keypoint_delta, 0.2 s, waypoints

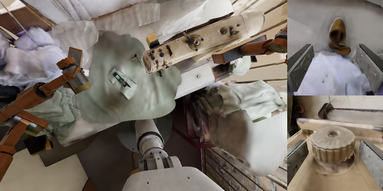R 435 558 194, 16 95 26, -89 25 -38, 52. L -289 610 99, -35 94 7, -18 1 -98, 44. Camera 680, 8 100 -4, 100 -8 0

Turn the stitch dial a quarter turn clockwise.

R495502498506494501516498505 L500500500499500496501500505
